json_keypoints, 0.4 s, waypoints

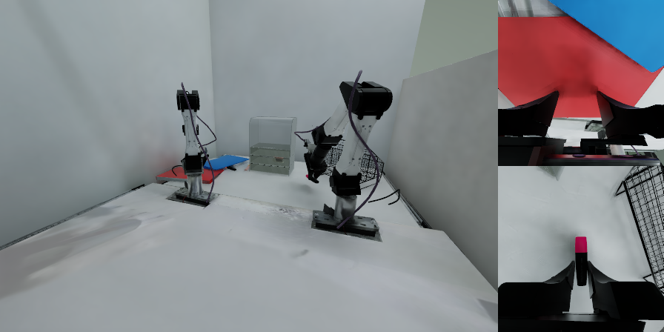R 273 -178 65, 56 29 -78, 49 -87 3, 24. L 241 484 30, 16 2 -99, 17 -99 1, 80. Camera -700 -224 399, 89 34 -29, 36 -93 0
{"right": {"points": [206.4, -213.0, 158.1, 262.1, -159.0, 63.9, 284.0, -197.5, 65.2]}, "left": {"points": [221.8, 481.0, 148.0, 249.6, 434.6, 29.9, 232.7, 532.9, 29.3]}}

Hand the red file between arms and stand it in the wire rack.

{"right": {"points": [200.9, -247.2, 138.2, 261.2, -198.1, 46.3, 272.3, -214.7, 46.9]}, "left": {"points": [221.6, 480.0, 148.4, 249.4, 434.3, 30.0, 232.4, 532.7, 30.1]}}
